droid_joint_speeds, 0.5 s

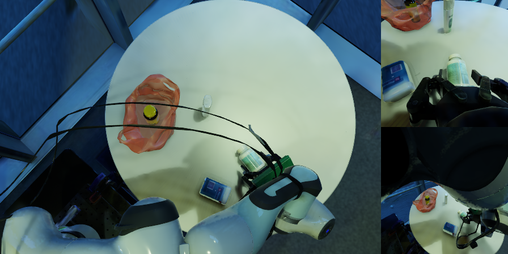R joints -44 55 8 -84 39 108 44, 587 -251 43, 19 72 -67, 97 -25 0, 77. Camera 334 -189 1182, 18 15 -97, 65 -76 0

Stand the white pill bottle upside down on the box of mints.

[-0.01, 0.02, 0.01, 0.02, 0.00, -0.02, 0.00, 0.13]
